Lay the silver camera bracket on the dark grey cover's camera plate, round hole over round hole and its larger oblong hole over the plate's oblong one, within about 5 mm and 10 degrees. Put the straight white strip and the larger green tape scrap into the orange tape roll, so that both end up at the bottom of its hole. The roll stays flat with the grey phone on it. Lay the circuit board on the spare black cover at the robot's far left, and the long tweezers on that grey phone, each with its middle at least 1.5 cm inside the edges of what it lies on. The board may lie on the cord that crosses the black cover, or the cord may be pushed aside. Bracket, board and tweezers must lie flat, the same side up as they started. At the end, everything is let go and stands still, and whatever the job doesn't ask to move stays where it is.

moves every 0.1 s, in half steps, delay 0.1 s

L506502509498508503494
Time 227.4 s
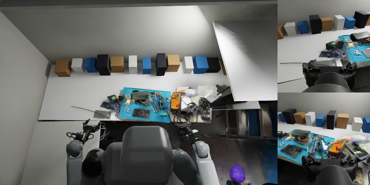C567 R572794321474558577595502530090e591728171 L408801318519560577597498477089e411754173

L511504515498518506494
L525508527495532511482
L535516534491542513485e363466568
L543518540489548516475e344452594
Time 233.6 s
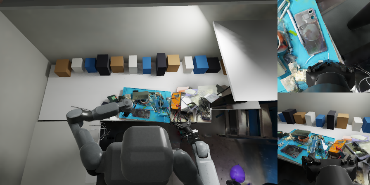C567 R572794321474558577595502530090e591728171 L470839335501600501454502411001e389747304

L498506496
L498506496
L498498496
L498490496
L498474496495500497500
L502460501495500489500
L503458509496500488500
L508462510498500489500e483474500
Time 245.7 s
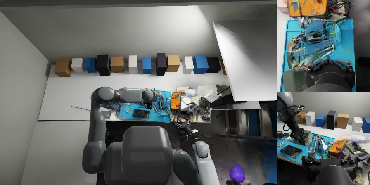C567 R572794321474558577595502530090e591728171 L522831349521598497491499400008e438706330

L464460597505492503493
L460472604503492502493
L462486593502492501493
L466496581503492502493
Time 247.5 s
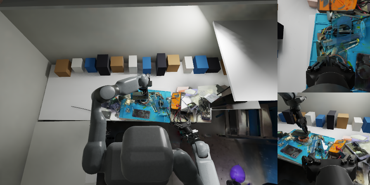C567 R572794321474558577595502530090e591728171 L514823377521598500500500400017e440702330

L493474471498468503500
L488486433498458503500
L481494409498454506500
L458520403496456512500e509430487
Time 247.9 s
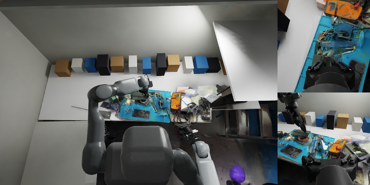C567 R572794321474558577595502530090e591728171 L515818370521598504526499403017e437696329

L456538406496458512500e496476495
L466556430498466510500
L476566447495470507500
L484564470498480503500
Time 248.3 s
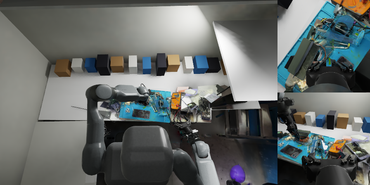C567 R572794321474558577595502530090e591728171 L510825355514599508553500415017e438690328

L486556485498492503500
L488532496
L489514502
L491506503
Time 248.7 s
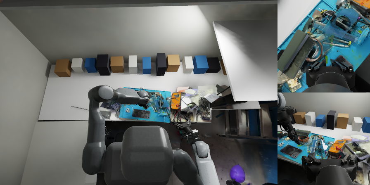C567 R572794321474558577595502530090e591728171 L509833351513599507558499418017e439696329

L489506502
L492504502
L494502501
hold
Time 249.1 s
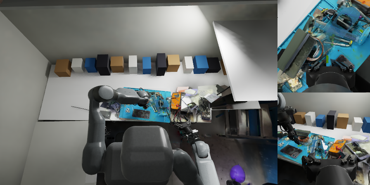C567 R572794321474558577595502530090e591728171 L508833351512599508558499419017e439696329

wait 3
L499510502500496500500
L499518504500492500500
L498520503499492502500
L500518500
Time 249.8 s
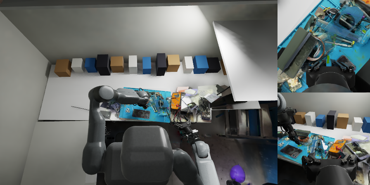C567 R572794321474558577595502530090e591728171 L508835352512599508561499420017e439698330

L500514500e492524502
L498514499e489524502
L508510498
L514504497
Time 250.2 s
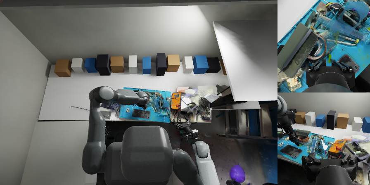C567 R572794321474558577595502530090e591728171 L506839353510599508562500421017e438701330

L512506496
L511506495
L511508495501500498482
L509508494501500498482
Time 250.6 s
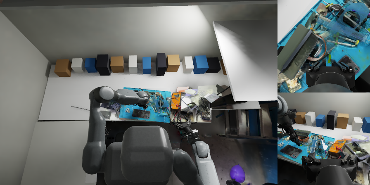C567 R572794321474558577595502530090e591728171 L507839353510599508562500421014e438702330

L505506493498502499490e493516500
L506506492498502499492e493514500
L506506492498500499492
L506506492498498499492
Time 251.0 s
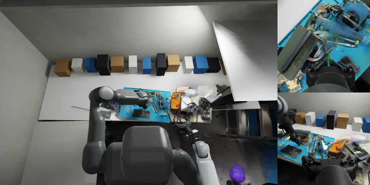C567 R572794321474558577595502530090e591728171 L507839353511599509561500421008e437703330

L506506492
L506506492
L506506492
L506506492
L505486493498502499492
L505468493
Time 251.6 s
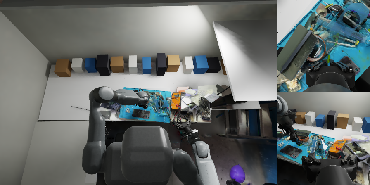C567 R572794321474558577595502530090e591728171 L507839353511599509561500421008e437702330

L508438503506516499492
L514420515513528499492
L516432523514536500492
L514452529513538502492
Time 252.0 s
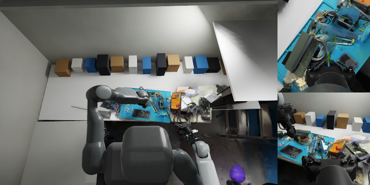C567 R572794321474558577595502530090e591728171 L506829355511599513550506413008e436694329

L511478537516540501493e522466493
L505496542518544503492e525476495
L493514534515540506492
L496518527514534505493
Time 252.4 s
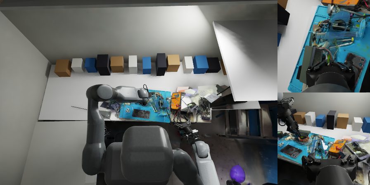C567 R572794321474558577595502530090e591728171 L508825363515597520521517404008e439689328

L499526512506520502493
L499534502
L500530500
L501522498
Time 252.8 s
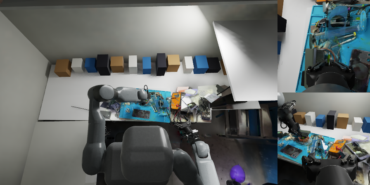C567 R572794321474558577595502530090e591728171 L508830366516596522509521403008e440691328

L503512499503500499514
L503508499503500499506e488518504
L501504496e489514502
L509498494
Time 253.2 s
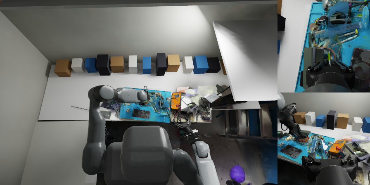C567 R572794321474558577595502530090e591728171 L507833366515596524509523403015e439694329

L513496495
L512496496
L508496498
L506498499
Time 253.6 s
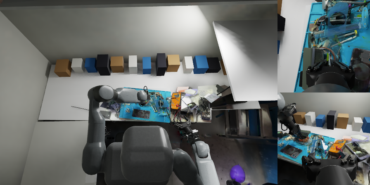C567 R572794321474558577595502530090e591728171 L507832366516596524509522403014e439695329

hold
hold
L500478500
L500458500
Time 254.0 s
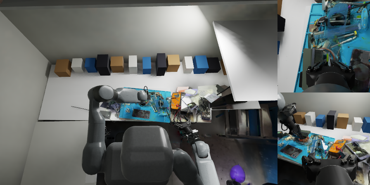C567 R572794321474558577595502530090e591728171 L508832365516596523509522403014e439694329

L491454499496508502500
L480466491494518505500
L450484485493522510506
L421500474493524514506
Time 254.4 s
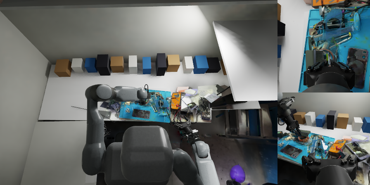C567 R572794321474558577595502530090e591728171 L507824363517597519500519402015e437687327

L394516463491528516522
L380524456490530515519e450484492
L369532450489530516531e441496493
L376536448489528516521
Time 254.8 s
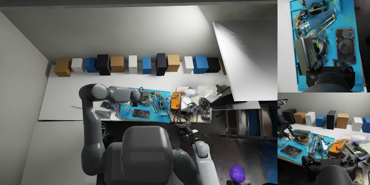C567 R572794321474558577595502530090e591728171 L488826356511599510477512403038e431682326

L397532452490528515514
L410528462490526515500e468508497
L434518476492520511500e464516499
L461514483493512507500
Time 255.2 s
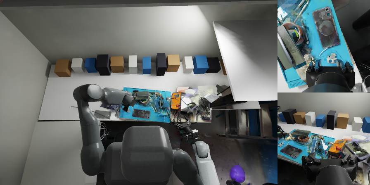C567 R572794321474558577595502530090e591728171 L469832348502600502457503410055e425682325

L489506492496508502500
L491504499e493506500
L488504499e490506500
L496502499
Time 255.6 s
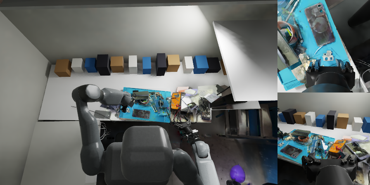C567 R572794321474558577595502530090e591728171 L466833346500600500453500412055e423684325

hold
hold
hold
L500508500
L500514500
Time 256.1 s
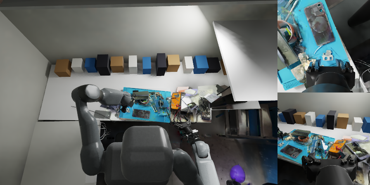C567 R572794321474558577595502530090e591728171 L466833346500600499453500412055e422684325

L500516500500498500500
L499514502e477528501
L499512502e474530502
L503512499
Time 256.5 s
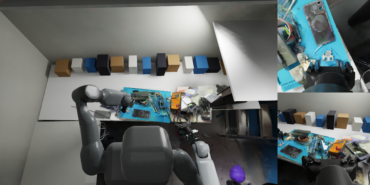C567 R572794321474558577595502530090e591728171 L466836346500600499453499411055e421688326

L503512499
L500510500
L499504502502500501473
L499498502502500501473e484510499
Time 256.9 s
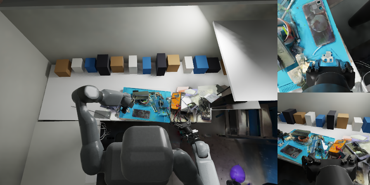C567 R572794321474558577595502530090e591728171 L466838346500600499454499411052e419691326

L500498500500500500480e482510497
L502500497498500499487
L503500499500500500487
L502500501501500498487
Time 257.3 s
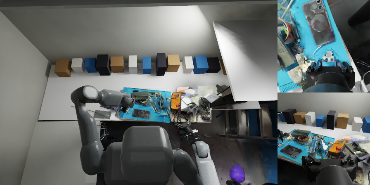C567 R572794321474558577595502530090e591728171 L466838346500600499454499411042e417692326

hold
hold
hold
hold
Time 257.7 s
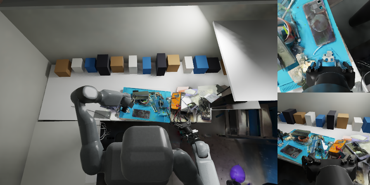C567 R572794321474558577595502530090e591728171 L466838346500600500454500411042e417692326

L501488498500496500490
L503476499500490500490
L511474498500470500490
L516482494500454500490
L529488486500444500490
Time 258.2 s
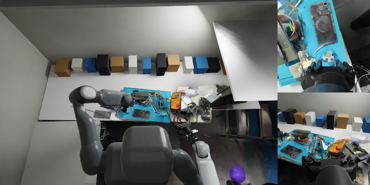C567 R572794321474558577595502530090e591728171 L467834345500600500468500405042e416691325

L536490479500438500490e523492506
L549490475499436497490e569458509
L536492479502436504490
L530498477501436506490
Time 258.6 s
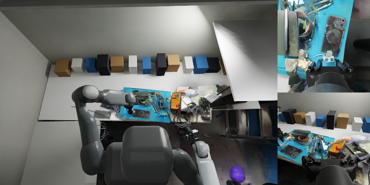C567 R572794321474558577595502530090e591728171 L478831341503600499514499401042e420690326

L538500470499438504490e544492506
L547498472501438503490e540500506
L554496472502438501490
L554500472500438500490
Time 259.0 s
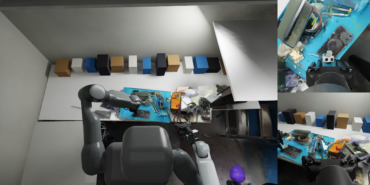C567 R572794321474558577595502530090e591728171 L485831336500600500554500416042e428688327

L552502470500438500490
L546500476500438500490e492546509
L539500479500440500490e465570508
L531502480498448499490
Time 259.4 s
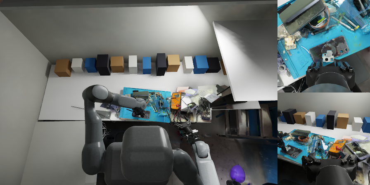C567 R572794321474558577595502530090e591728171 L496831330500600501589501454042e430695328

L526500484498456499490
L519500487498468496490e445598491
L517502490498478496490
L508500496498490499490
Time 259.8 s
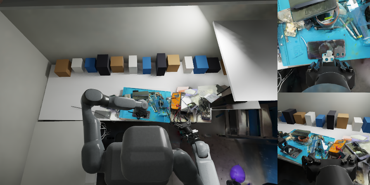C567 R572794321474558577595502530090e591728171 L500831328500600501598500481042e420713328

Le494516498
Le494514498
hold
hold
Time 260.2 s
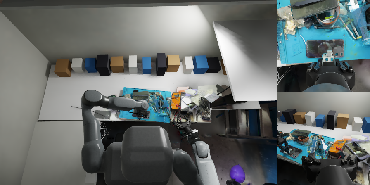C567 R572794321474558577595502530090e591728171 L501831327501600500599499483042e420716328

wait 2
L513502502
L529504503
L547508503e526552498
L551514507e528568495
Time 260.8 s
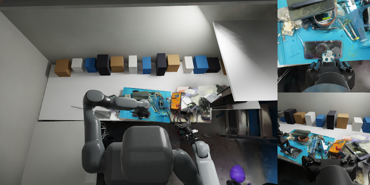C567 R572794321474558577595502530090e591728171 L503831328500600500599500483042e422717328

L544522499
L530522502
L512520501e501552488
L503516499e490560483
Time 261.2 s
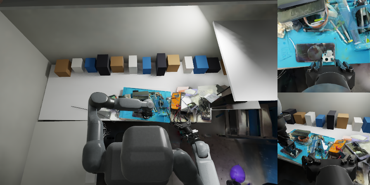C567 R572794321474558577595502530090e591728171 L511835329500600500599500483042e427726328

L505512493498500499514
L506504499500500500509
L503500499500500500506e496520492
Le493518493
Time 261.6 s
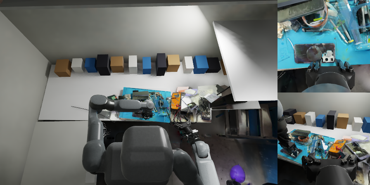C567 R572794321474558577595502530090e591728171 L511837329500600501599500483050e426734325

L502500497
hold
hold
hold
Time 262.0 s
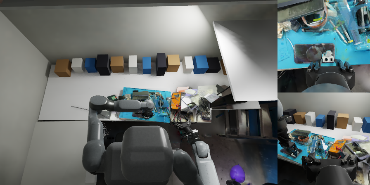C567 R572794321474558577595502530090e591728171 L512837329500600501599500483050e425735325

hold
L499490497
L500476500
L484474516500506500500
L464480534500512500500e466490496
L436488553502514501500e447482492
